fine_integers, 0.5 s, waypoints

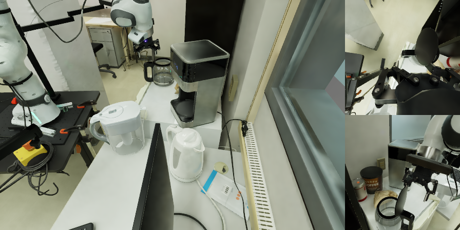R 537 293 222, -3 44 -90, 99 16 5, 88. Camera 669 -717 645, 1 75 -66, 100 -1 0
53672,29333,22189,-17959,-21322,-4731,8758

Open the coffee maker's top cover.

53467,29279,22600,-18033,-21287,-4663,8755
